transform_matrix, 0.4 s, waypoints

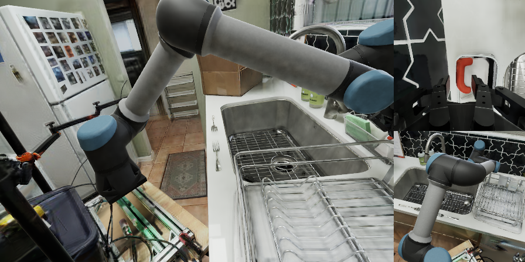R 595 -632 98, 30 -29 -91, -60 68 -42, 34. Camera -112 -623 429, 56 70 -45, 72 -68 -17
matrix: -0.739 -0.602 0.302 0.595 -0.673 0.680 -0.290 -0.632 -0.031 -0.418 -0.908 0.098; gripper: 0.034

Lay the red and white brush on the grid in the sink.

matrix: -0.739 -0.602 0.303 0.602 -0.673 0.680 -0.291 -0.639 -0.030 -0.419 -0.908 0.078
